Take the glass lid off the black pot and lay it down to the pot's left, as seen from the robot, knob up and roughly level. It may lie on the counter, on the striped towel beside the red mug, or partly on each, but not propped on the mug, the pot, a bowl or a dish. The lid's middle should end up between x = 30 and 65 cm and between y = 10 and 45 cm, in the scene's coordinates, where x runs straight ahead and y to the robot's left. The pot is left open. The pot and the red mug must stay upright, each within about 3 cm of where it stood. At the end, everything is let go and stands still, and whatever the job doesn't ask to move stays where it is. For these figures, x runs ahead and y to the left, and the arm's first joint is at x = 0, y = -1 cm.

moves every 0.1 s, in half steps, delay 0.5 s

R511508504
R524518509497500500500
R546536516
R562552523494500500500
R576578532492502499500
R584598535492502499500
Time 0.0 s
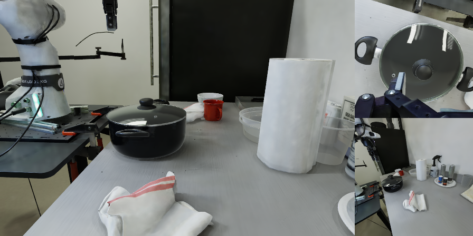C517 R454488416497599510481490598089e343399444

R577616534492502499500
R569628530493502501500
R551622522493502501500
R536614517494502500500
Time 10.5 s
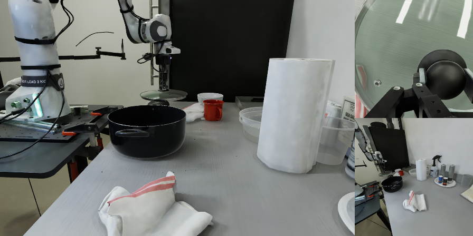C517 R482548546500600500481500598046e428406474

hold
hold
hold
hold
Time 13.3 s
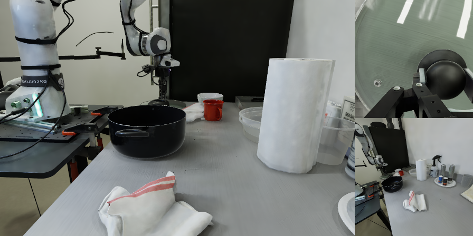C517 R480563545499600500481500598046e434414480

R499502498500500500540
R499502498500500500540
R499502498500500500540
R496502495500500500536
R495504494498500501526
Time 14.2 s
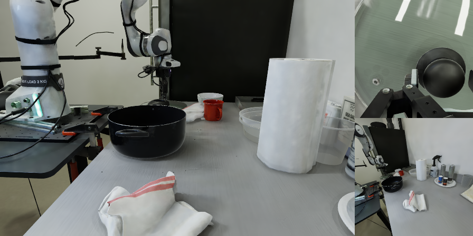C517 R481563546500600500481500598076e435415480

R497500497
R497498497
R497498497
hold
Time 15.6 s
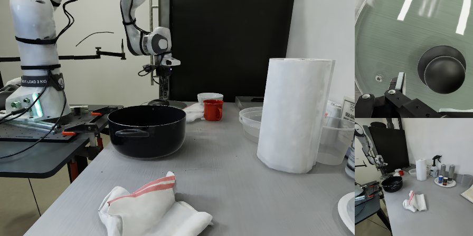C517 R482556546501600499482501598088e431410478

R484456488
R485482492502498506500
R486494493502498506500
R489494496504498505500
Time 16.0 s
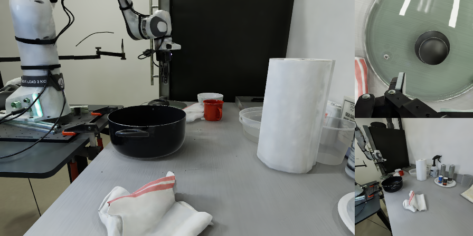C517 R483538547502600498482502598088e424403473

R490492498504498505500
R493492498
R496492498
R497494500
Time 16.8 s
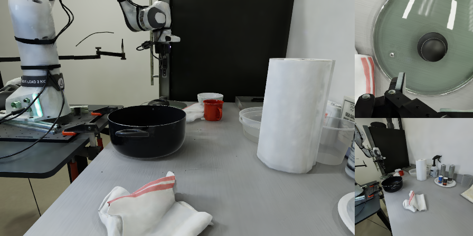C517 R481534545500600500481500598088e421400470

hold
hold
hold
hold
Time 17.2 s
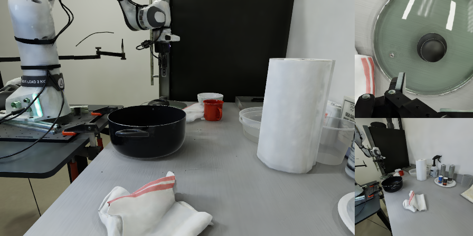C517 R481534545500600500481500598088e421400470

hold
hold
hold
hold
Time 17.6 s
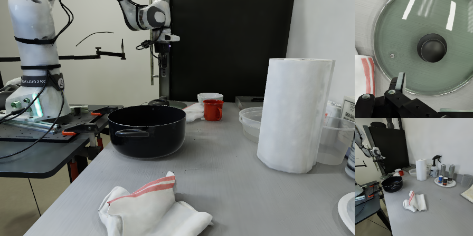C517 R481534545500600500481500598088e420400469

hold
hold
hold
hold
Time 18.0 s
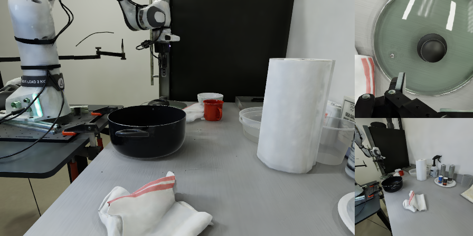C517 R481534545500600500481500598088e420400469

done
